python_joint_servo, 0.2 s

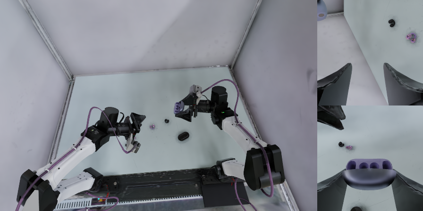R joints 9 68 41 7 -65 -17, 275 -113 228, 26 96 -14, 97 -26 -1, 64. L joints -33 60 40 -17 35 107, 235 66 195, 23 -85 -48, -24 43 -87, 49. Camera -186 2 956, 56 -3 -83, -7 -100 -2
right.servo_j([0.154, 1.185, 0.714, 0.128, -1.141, -0.300])
right.gripper.move(0.064)
left.servo_j([-0.582, 1.044, 0.691, -0.297, 0.618, 1.860])
left.gripper.move(0.049)

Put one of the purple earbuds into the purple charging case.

right.servo_j([0.149, 1.181, 0.713, 0.124, -1.145, -0.303])
right.gripper.move(0.023)
left.servo_j([-0.671, 1.211, 0.820, -0.478, 0.385, 1.908])
left.gripper.move(0.048)
